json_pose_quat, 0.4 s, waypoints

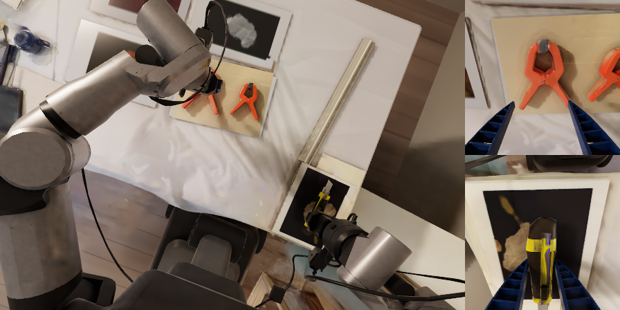R 271 -246 53, 1 0 -100, 6 100 0, 35. L 494 214 92, 0 0 -100, 13 -99 0, 77. Camera 360 63 762, -1 -1 -100, 35 -94 0
{"right": {"position": [0.271, -0.246, 0.053], "rotation": [0.006, 0.029, 1.000, 0.000], "gripper": 0.035}, "left": {"position": [0.494, 0.214, 0.092], "rotation": [0.001, 0.998, 0.067, 0.001], "gripper": 0.077}}

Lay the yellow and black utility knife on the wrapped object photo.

{"right": {"position": [0.268, -0.250, 0.029], "rotation": [0.001, 0.031, 1.000, 0.002], "gripper": 0.000}}
